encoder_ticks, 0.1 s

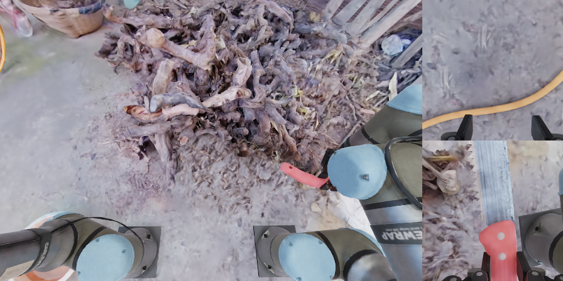R joints -86 -55 -127 -100 95 101, 198 -359 276, -24 4 -97, -96 12 24, 30. L joints 69 -98 -92 -81 92 55, -465 570 312, 0 0 -100, 97 24 0, 64. Camera 75 -6 803, 45 -1 -89, -1 -100 1
1070,1417,607,906,3124,3195,30,2836,933,1007,1130,3089,2679,64

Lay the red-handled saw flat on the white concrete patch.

1059,1423,600,912,3122,3186,0,2836,933,1007,1130,3089,2679,64
